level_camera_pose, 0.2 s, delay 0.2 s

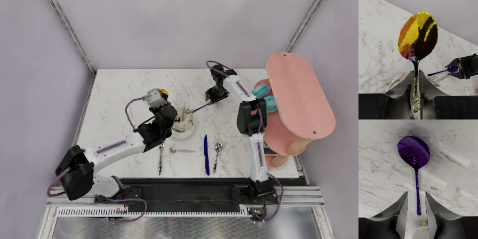R 165 915 643, -2 98 22, 46 20 -86, 27. L -56 717 490, -6 22 97, 90 -41 15, 6. Camera 956, -1 87 50, 100 1 0
R541729411498598522546520414027 L486679373494522597590459515006

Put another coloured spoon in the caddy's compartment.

L487676364495498600589454504000
